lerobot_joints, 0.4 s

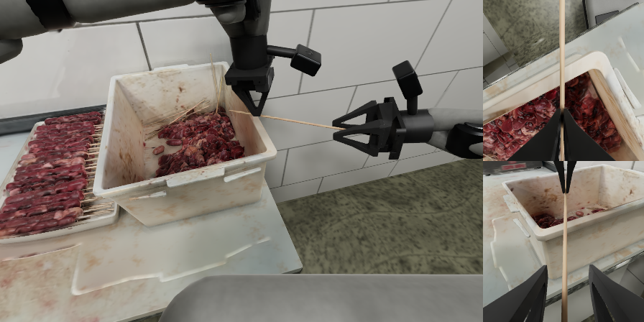R joints -20 104 -33 -137 66 -21 -45, 413 -119 209, 22 95 -23, 97 -22 0, 36. L joints -84 44 -63 -117 12 49 -81, 446 35 230, -4 -13 -99, -97 23 1, 2. Torso joints 560. Base. Camera 62 60 487, 70 1 -72, 0 -100 -1
{"right_j1.pos": -19.9, "right_j2.pos": 103.9, "right_j3.pos": -32.7, "right_j4.pos": -137.1, "right_j5.pos": 66.5, "right_j6.pos": -20.7, "right_j7.pos": -44.6, "right_grip.pos": 39, "left_j1.pos": -83.5, "left_j2.pos": 44.3, "left_j3.pos": -62.6, "left_j4.pos": -116.8, "left_j5.pos": 11.6, "left_j6.pos": 49.3, "left_j7.pos": -81.5, "left_grip.pos": 3, "t1.pos": 560.0, "forward.pos": 0.0, "left.pos": 0.0, "turn_left.pos": 0.0}

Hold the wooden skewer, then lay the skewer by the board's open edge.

{"right_j1.pos": -19.9, "right_j2.pos": 103.9, "right_j3.pos": -32.7, "right_j4.pos": -137.1, "right_j5.pos": 66.5, "right_j6.pos": -20.7, "right_j7.pos": -44.6, "right_grip.pos": 35, "left_j1.pos": -83.8, "left_j2.pos": 43.9, "left_j3.pos": -62.7, "left_j4.pos": -116.7, "left_j5.pos": 11.6, "left_j6.pos": 49.6, "left_j7.pos": -81.3, "left_grip.pos": 0, "t1.pos": 560.0, "forward.pos": -0.1, "left.pos": 0.0, "turn_left.pos": 0.0}
